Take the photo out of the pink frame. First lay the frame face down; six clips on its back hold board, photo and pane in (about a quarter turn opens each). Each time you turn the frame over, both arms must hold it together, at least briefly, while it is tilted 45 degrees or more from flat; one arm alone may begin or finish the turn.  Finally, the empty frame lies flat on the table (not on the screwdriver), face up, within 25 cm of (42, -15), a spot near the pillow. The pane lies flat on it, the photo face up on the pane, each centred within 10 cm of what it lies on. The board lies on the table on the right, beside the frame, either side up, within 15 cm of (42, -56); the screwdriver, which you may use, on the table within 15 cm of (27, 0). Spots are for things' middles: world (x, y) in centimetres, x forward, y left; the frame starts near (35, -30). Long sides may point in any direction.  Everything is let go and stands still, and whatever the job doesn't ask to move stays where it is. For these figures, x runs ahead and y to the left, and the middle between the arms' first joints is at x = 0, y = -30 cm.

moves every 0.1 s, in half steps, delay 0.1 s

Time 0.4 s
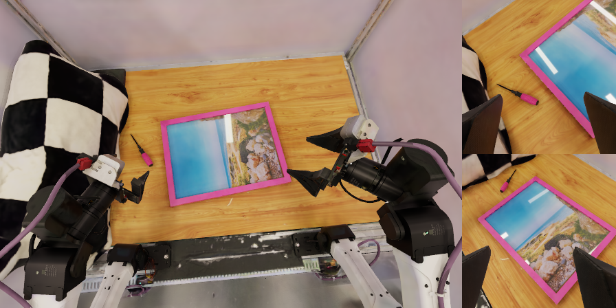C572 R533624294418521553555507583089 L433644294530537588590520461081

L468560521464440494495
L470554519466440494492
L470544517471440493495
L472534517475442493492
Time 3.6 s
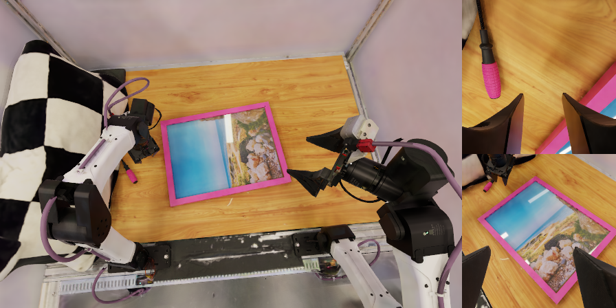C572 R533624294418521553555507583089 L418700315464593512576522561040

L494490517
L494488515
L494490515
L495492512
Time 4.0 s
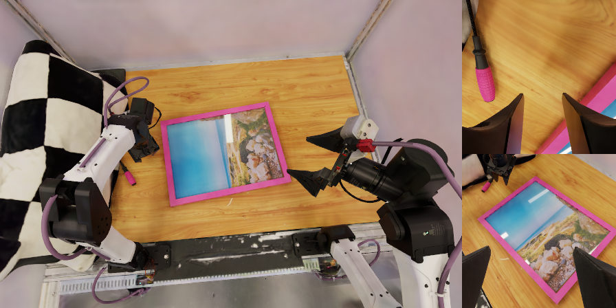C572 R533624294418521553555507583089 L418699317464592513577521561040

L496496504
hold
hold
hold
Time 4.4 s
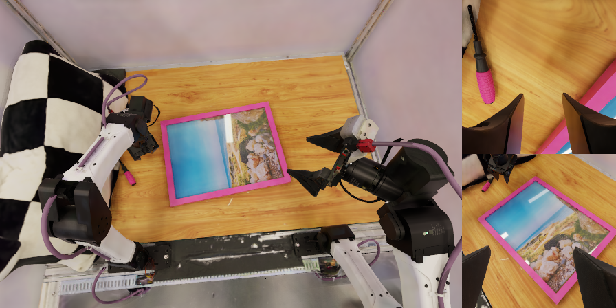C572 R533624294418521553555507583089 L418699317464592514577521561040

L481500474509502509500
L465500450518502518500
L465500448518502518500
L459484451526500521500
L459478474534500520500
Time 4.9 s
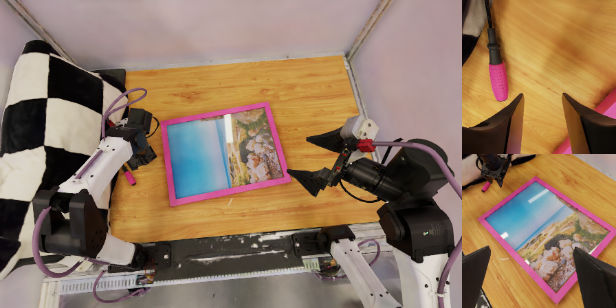C572 R533624294418521553555507583089 L414700309460590518577522560040

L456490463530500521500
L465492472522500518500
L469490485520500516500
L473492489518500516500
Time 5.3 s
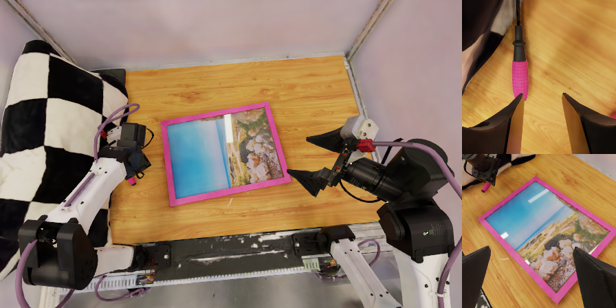C572 R533624294418521553555507583089 L410699304454585527576521562040

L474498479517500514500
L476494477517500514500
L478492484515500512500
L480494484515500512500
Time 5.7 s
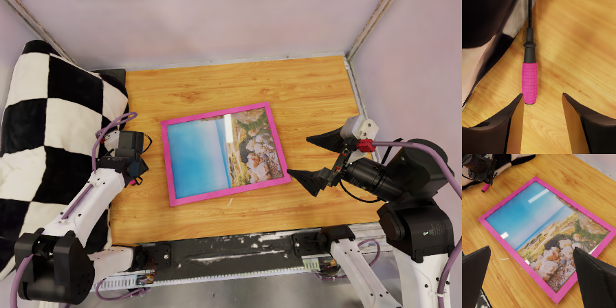C572 R533624294418521553555507583089 L407699301451581532575521562040

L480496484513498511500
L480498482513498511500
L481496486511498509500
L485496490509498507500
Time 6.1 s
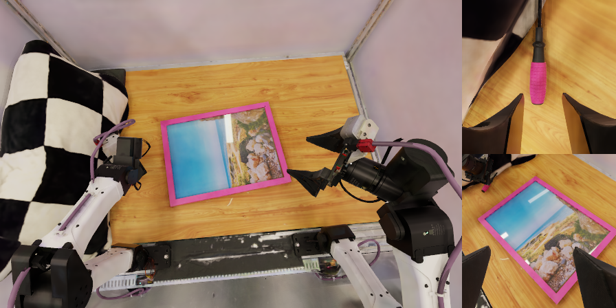C572 R533624294418521553555508583089 L406699299449578535575521563040

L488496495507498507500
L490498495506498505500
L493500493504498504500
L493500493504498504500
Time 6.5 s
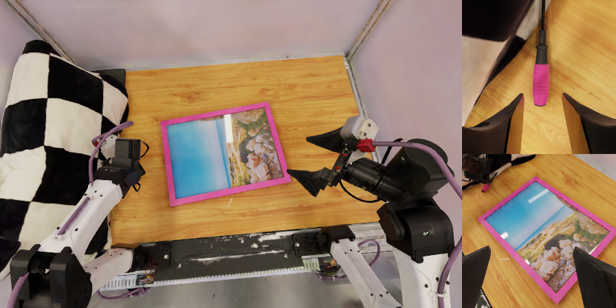C572 R533624294418521553555508583089 L405699299448577536575521563040

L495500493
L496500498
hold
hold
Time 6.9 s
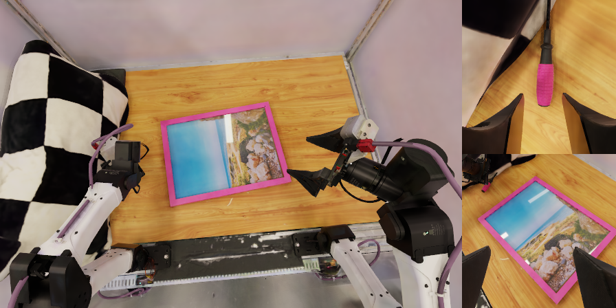C572 R533624294418521553555508583089 L404698298446576537574521564040

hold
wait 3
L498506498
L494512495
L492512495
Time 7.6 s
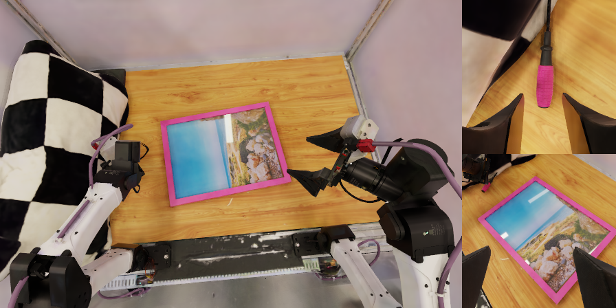C572 R533624294418521553555508583089 L404699298446576537574521564040

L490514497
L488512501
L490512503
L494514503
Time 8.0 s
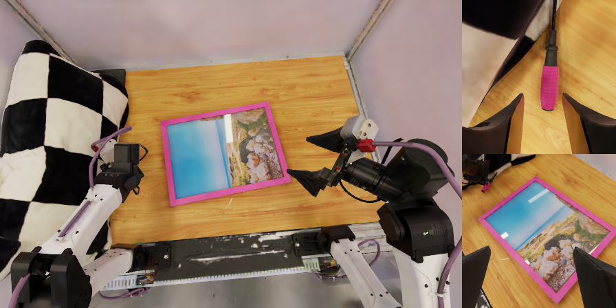C572 R533624294418521553555508583089 L402701297445575536573522565040

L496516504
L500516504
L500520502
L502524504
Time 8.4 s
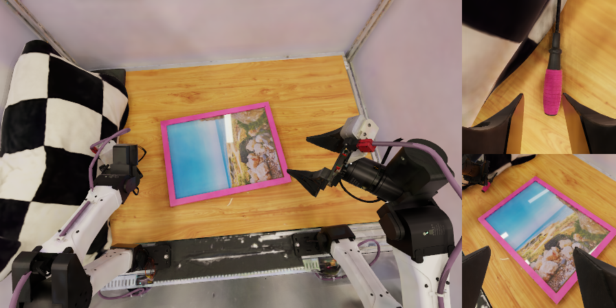C572 R533624294418521553555508583089 L401702297445575537573521565040

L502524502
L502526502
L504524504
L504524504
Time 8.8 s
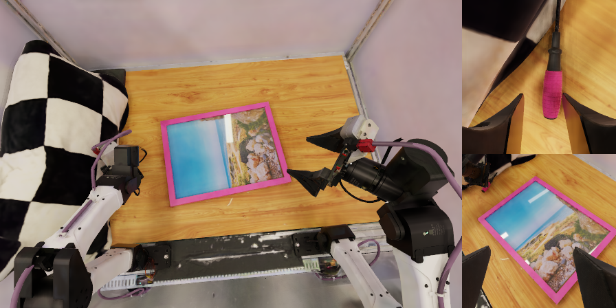C572 R533624294418521553555508583089 L401704297445575537573522565040

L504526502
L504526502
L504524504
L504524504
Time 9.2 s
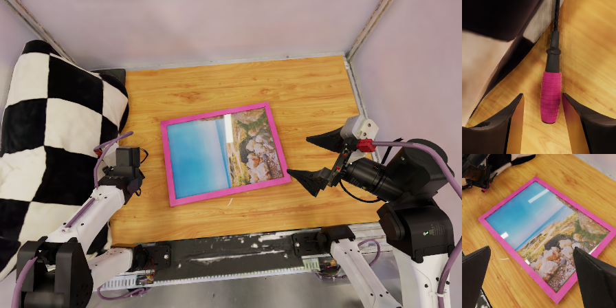C572 R533624294418521553555508583089 L401707297445575537573522565040

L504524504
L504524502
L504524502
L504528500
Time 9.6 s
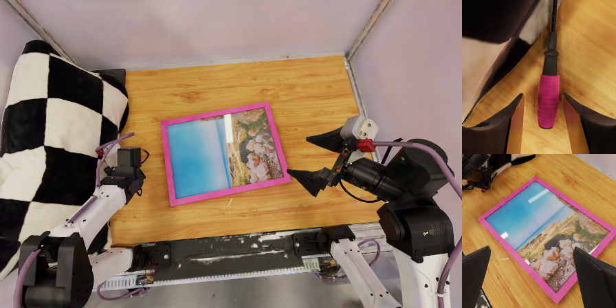C572 R533624294418521553555508583089 L401708298445574538573521565040

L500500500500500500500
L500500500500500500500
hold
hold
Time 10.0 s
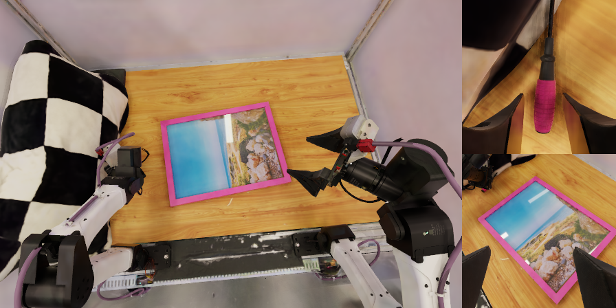C572 R533624294418521553555508583089 L401708299444573539573520566040

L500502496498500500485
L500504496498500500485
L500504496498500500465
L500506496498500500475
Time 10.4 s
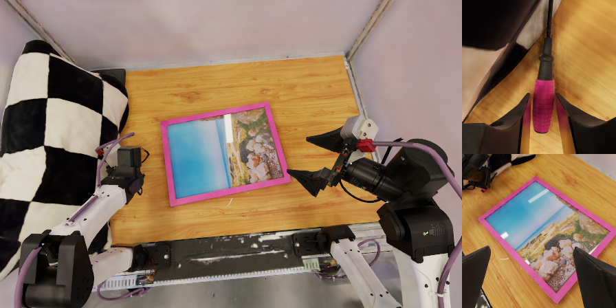C572 R533624294418521553555508583089 L401708299444573539573520566023

L500504498498500500478
L500504498498500500478
L505482494498500500478
L509462493
L524436480
L538412480
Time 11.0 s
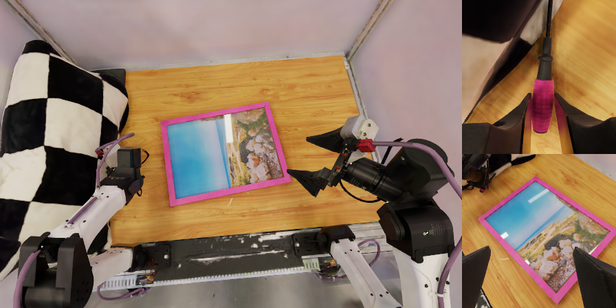C572 R533624294418521553555508583089 L401707296444574537573522565023

L542416484504510500490
L534434483500518502490
L514466481494530503490
L507484489491540505490
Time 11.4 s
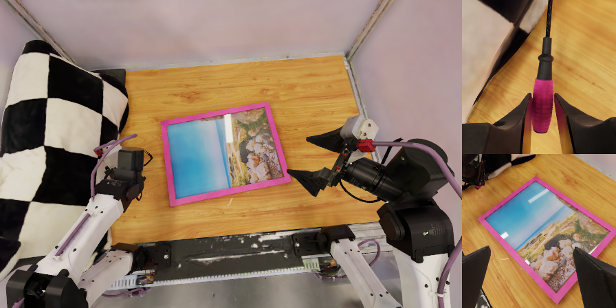C572 R533624294418521553555508583089 L407696295447573544577520560023

L507494495489550505490
L510502499489558505490
L509500511492560503490
L510498517494562501490
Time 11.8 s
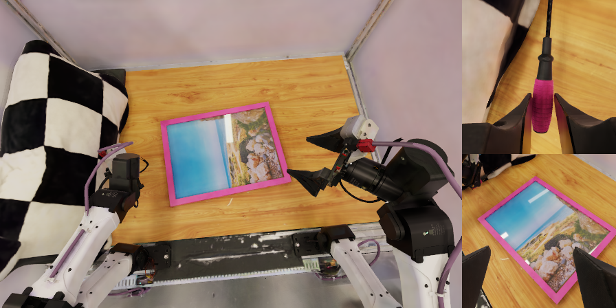C572 R533624294418521553555508583089 L407696292455574550588526541023

L510502519496560502490
L508506517498560500490
L501522510500550500490
L493532507502540498490
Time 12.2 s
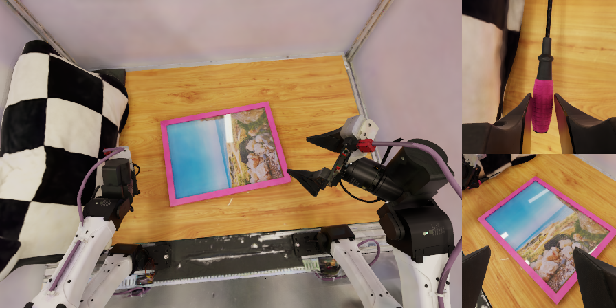C572 R533624294418521553555508583089 L405698290466576555594529519023

L497524514506530499490
L496520518508522497490
L498510524512518497490
L494512521512512497490
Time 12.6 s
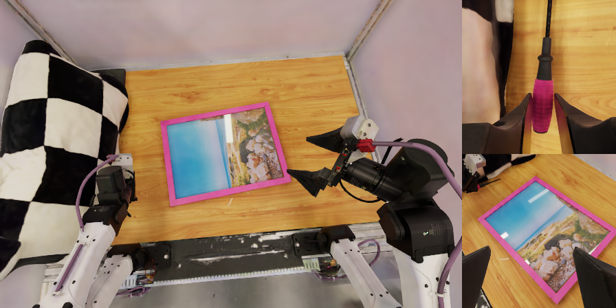C572 R533624294418521553555508583089 L403704288470578555595529510023

L496512520512510497490
L498508522512510497490
L499502524511510495490
L502504522511508495490
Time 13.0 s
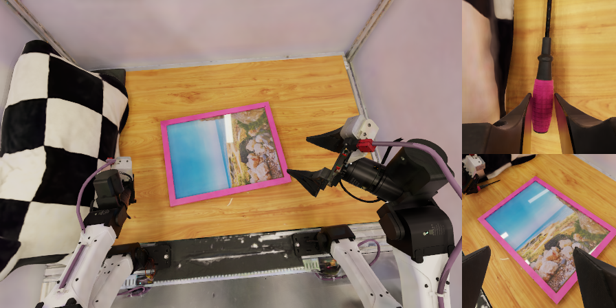C572 R533624294418521553555508583089 L401707287471577557595529509023

L502508522508508497490
L504512521508508497490
L502512518506508497490
L504506519506506497490
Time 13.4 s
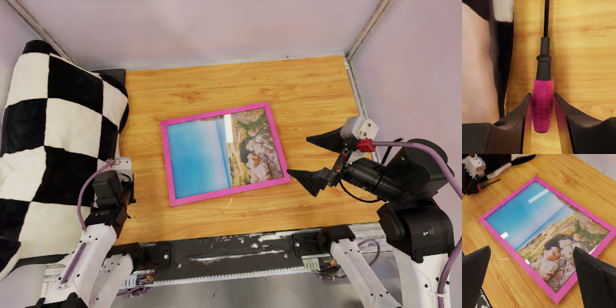C572 R533624294418521553555508583089 L400708288471576559595530509022

L507506513505506494490
L509506511503506494490
L509506509503506494490
L509506507501506494490
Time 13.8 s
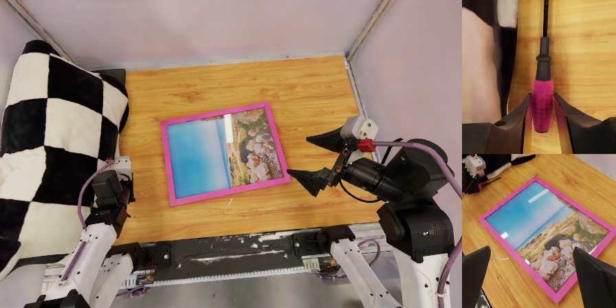C572 R533624294418521553555508583089 L400708289470575559595530510022

L509506507501506494490
L510506505501506494490
L508506503500504496490
L508506501
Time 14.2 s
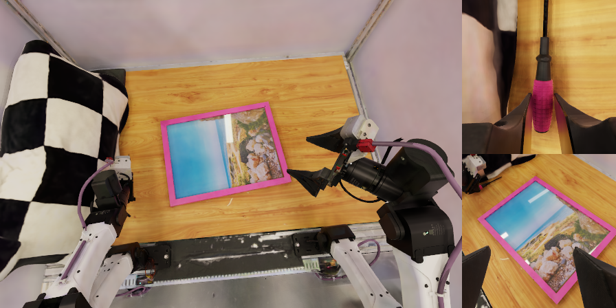C572 R533624294418521553555508583089 L400708290471574560595529509022

L508506501
L508506499
L508506499
L506506497
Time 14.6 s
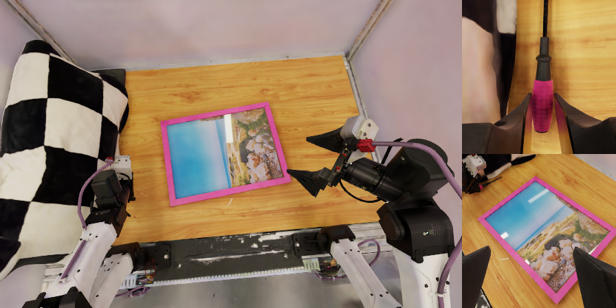C572 R533624294418521553555508583089 L400708290472574561595529509022

L506506497
L504506496
L505506494
L501502494496502498519
L499498492496502498519
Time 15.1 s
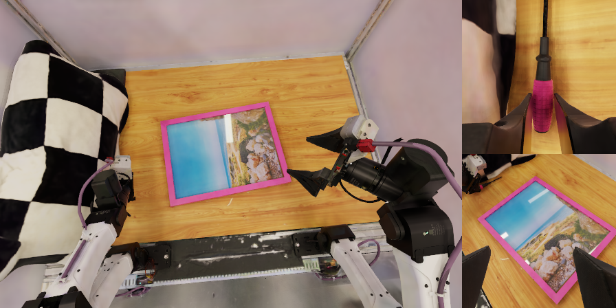C572 R533624294418521553555508583089 L400708291472574561595529508022

L501494492496502498518
L507494491494502495500
L513476491494502497500
L517458492
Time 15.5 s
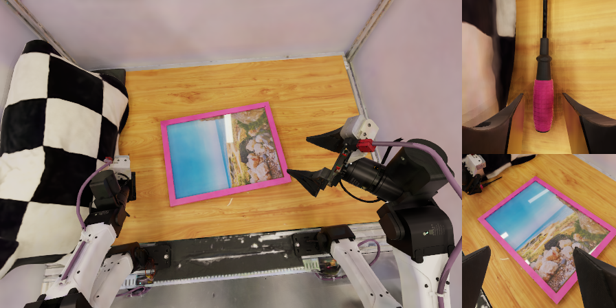C572 R533624294418521553555508583089 L400708290473574562596528508039

L521430494
L522402504
L521382510506494503500
L517380506506490505500
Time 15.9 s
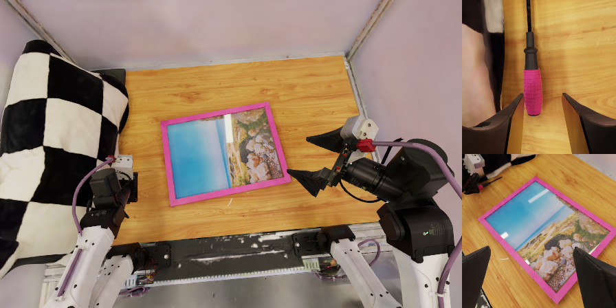C572 R533624294418521553555508583089 L405699290478576561597526502039

L508404497502488504500
L508422505507482491500
L506432517514478477500
L513428532522474466500
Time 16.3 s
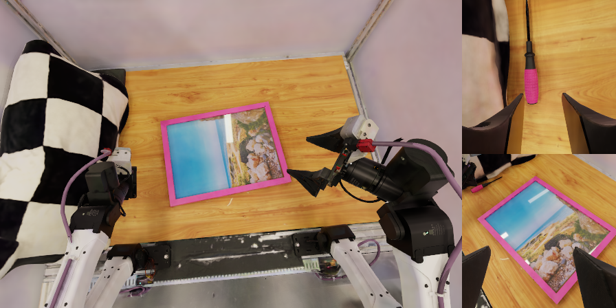C572 R533624294418521553555508583089 L409690291480577561597522504039

L519420546530476459500
L523416553533476457500
L526418555535476455500
R478522496499492492494 L524416555533480457500
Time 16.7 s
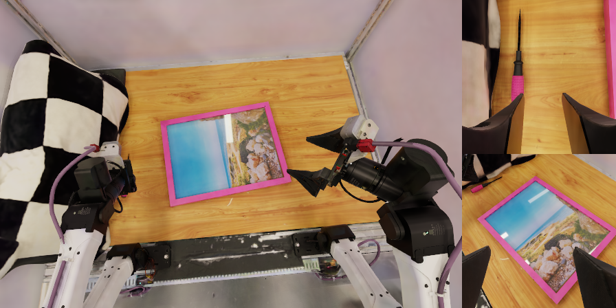C572 R533624294418521553555508583089 L413684295489574566599502514039

R459544492499484486494 L520414554532482459500
R441562488498480480495 L516412554532482463500
R439576492499480476493 L515406552534484465500
R442574500501482474494 L515402552534486467500
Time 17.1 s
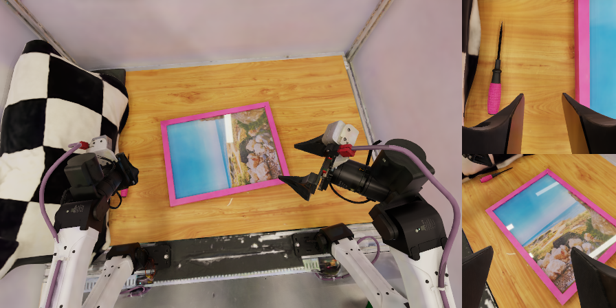C572 R525632290414529542545508589082 L417679299498571570596482521039

R445568506505484474500 L511400549534486467500
R443564506507482475494 L511396551534488467500
R441564504509482475494 L511396549532488467500
R439564502511480475495 L511398547532488467500
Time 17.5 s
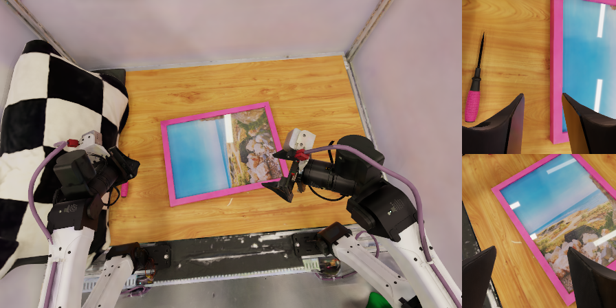C572 R516643288415542530536506593073 L419672303506565576591465523039

R440562500510480477493 L511394545532490467500
R438562502510478477494 L512392543532490467500
R438562502510478479495 L510390543532490467500
R434562501508478479493 L510386541532492467500
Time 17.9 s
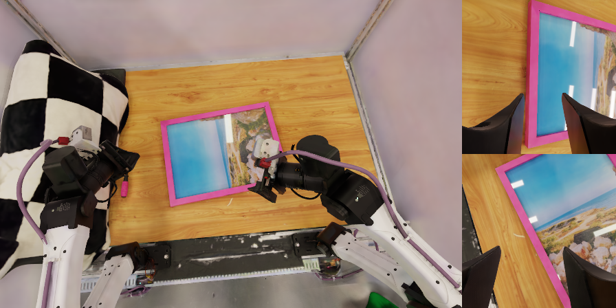C572 R507654286418554519524502597067 L422664307514559580582448524039

R432560499508476481494 L510384535532494467500
R432558497508476481500 L509380533530494467500
R430552499510474483494 L509378531530496467500
R426542498512474485494 L509376529530496467500
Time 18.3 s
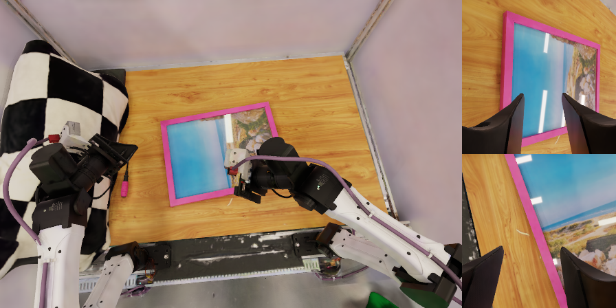C572 R498668284425566508513503599060 L424655309521550584572434522039

R421532502513474489495 L509380527530498467500
R417528501513472489493 L510380523528500467500
R417530501511472489494 L510376519528500467500
R418532499509472489495 L508374517526500466500
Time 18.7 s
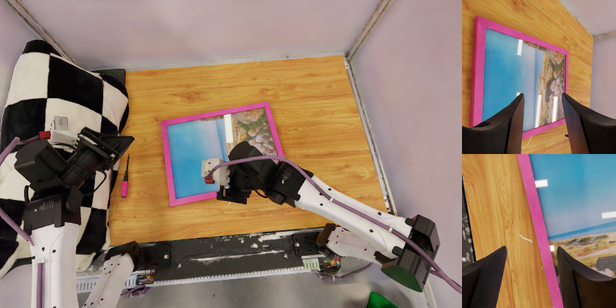C572 R488678282433574498500502600049 L426646312529541586558421518039

R420536496507474489495 L509372511526502466500
R420538494507474489495 L509370507524506466500
R422538492507476489500 L508372503524506466500
R420538492505480490500 L510372499523508468500
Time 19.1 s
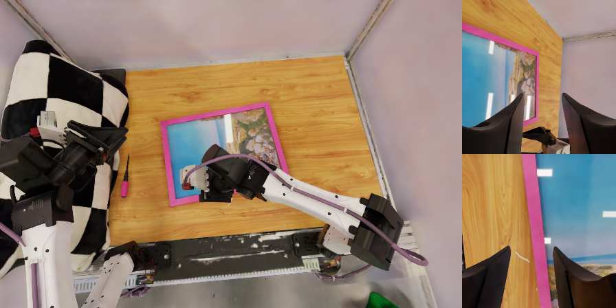C572 R477686282440579491489503599045 L427635313537531587543411514039

R420540492505484492500 L513374495523508468500
R422538492505486494500 L513374493521508468500
R418536491504490498500 L512374485519512470500
R416530493506492503500 L508378481517512472500
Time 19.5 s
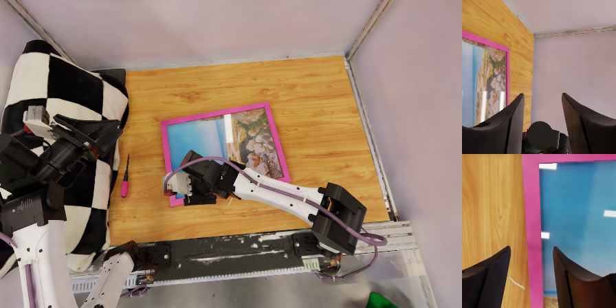C572 R467696280446583487483504598045 L429624312545521587527404509039

R418522495505496507500 L508386477515514475500
R426512498505498509500 L508400477514512479500
R446498500505500509500 L510410477512512483505
R462486502503500508500 L508416479512510485505
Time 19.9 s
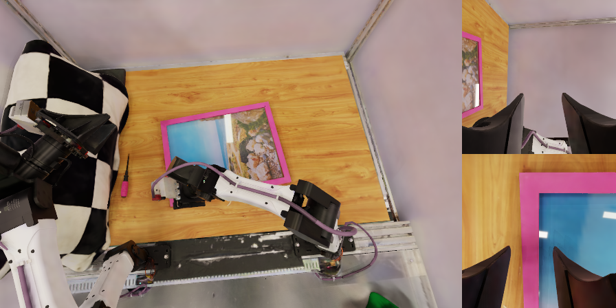C572 R459702279447584487480503598045 L429615310553513584514401507041

R474480501503500508500 L506420481513508489500
R476480499503500508500 L504424482513506491500
R478482500501500506500 L504430484513504493500
R478484500501500506500 L503434486513502495500
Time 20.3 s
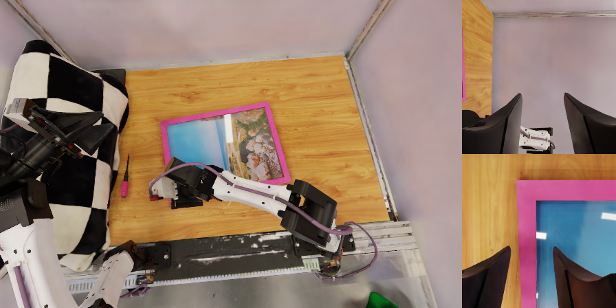C572 R458701280446583487481502598045 L430609308558509581506400507044

R480484498501500506500 L503436486512502497500
R488492497 L501438486514502497500
R496502496 L501438488514500499500
L501446490514498501500
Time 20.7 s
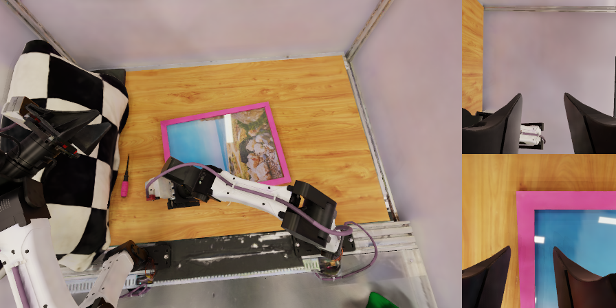C572 R455699279444582488480501598045 L430606307561506579502400506044

L501452492514496503500
L501456494514496505500
L499458494514496505500
L499460494514496505500
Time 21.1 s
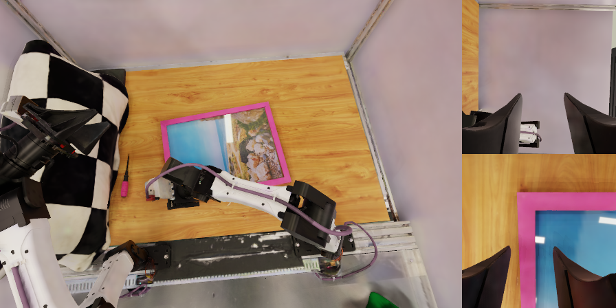C572 R455699279444582488481501598045 L431605307561505579501400507044

L499460494513496507500
L498464496511496507500
L498474496510496505500
L498490500
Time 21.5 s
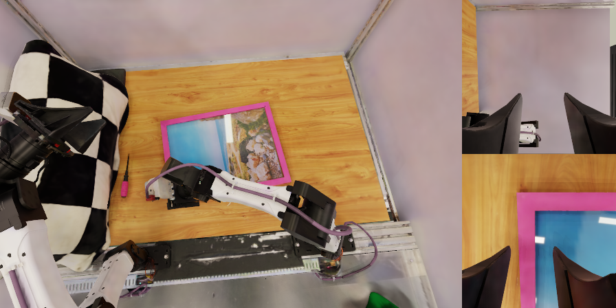C572 R455699279444582488481501598045 L431600306561503579503400501044

hold
L498506500
L500506500
L500506500
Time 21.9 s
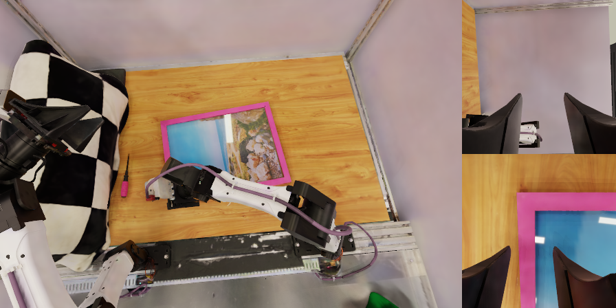C572 R455699279444582488481501598045 L431599306561502580504400499044

L500508502
L498510504
L498510504
L500506502
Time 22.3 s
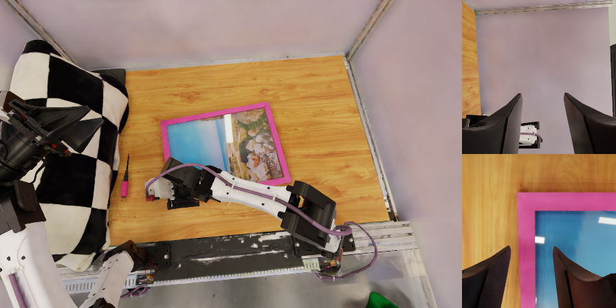C572 R455699279444582488481501598045 L431600306560502580504400500044

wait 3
R503512494
R503522488
R503524486
R508532483
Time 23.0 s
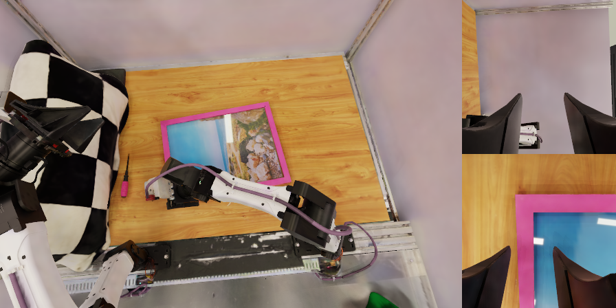C572 R455700279443581489481500598045 L431600306560502580504400500044

R506532483
R505530486
R507530489
R507530491
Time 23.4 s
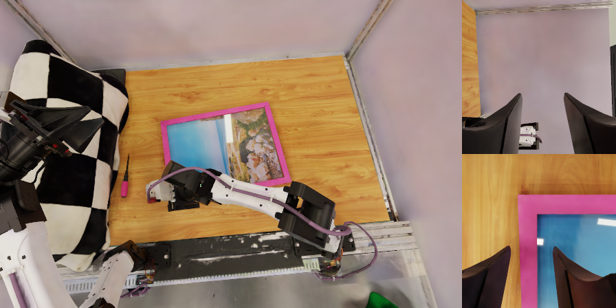C572 R455703278443581489481500598045 L431600306560502580504400500044

R507528491
R507530491
R507532491
R509530489
